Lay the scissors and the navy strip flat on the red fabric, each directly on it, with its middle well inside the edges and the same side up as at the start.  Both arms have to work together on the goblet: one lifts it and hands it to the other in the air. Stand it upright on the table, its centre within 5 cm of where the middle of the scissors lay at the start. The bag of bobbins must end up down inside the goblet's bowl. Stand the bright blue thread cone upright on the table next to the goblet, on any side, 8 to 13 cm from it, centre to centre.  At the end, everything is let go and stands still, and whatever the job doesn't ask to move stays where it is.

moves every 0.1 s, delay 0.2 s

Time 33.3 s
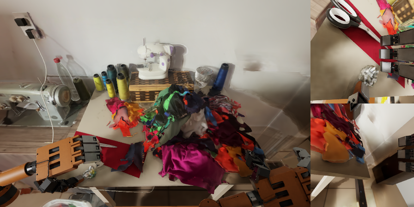C544 R605644315500564577413462531114e589639217 L421663312499599510540491591064e351625221 E500545

hold
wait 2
R498493524499496504500 L500486500
R495487548498491507500 L499472500499499499500
R494484555498489508500 L499472511495494497500
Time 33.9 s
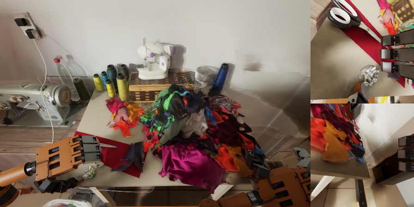C544 R604643318497565576413460530114e589639220 L421661312499600509540492591063e351625220 E500545

R494484555497490508500 L499476521490490495500
R492483555496490506500 L499480534485486492500
R491483554495490505500 L500483543481483489500e511511518
R489483554493490504500 L499483549481481488500e512511520
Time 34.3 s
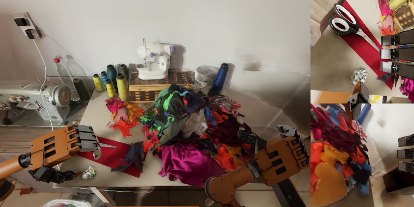C544 R601636342478567571414452519114e589640231 L421650319507600494527504596063e350624222 E500545

R488481554493490503500 L499483550482481489500
R485479553492491502500 L499483551482480488494
R484479552491492501500 L498483553483479488494
R481477552490492499500 L498483555485479488500
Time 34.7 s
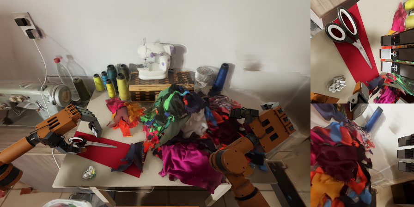C544 R597629365467575558414451514114e587638248 L421643341531590470501531595056e351626231 E500545

R479476550488491497500 L497484556487478489500
R476474549487492496500 L495484556490477492500
R475473548486493495500 L493484557493476494500
R472470545485493494500 L492482558498475499493
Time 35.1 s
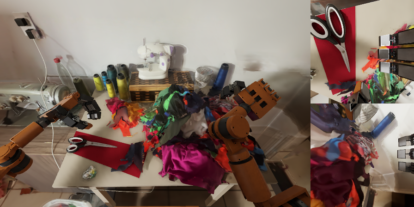C544 R589620386465586538410458513114e581630269 L420636364556575466478553582057e348622244 E500545

R470468542484494493500e484452558 L491482558500475503493
R467465539483494493500e482441557 L491480555504476509500
R466464536481494492500 L492480552507477514500
R478477521489496496500 L493480548511482517500
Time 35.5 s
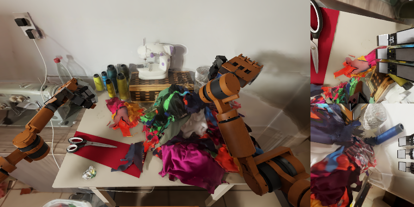C544 R578608405473596511405472514114e573613291 L416630389560579489447550568049e350618261 E500545

R493491506 L493482544513487521500
L491485540513493525500
L492484537513498526500
L490485536512502528500
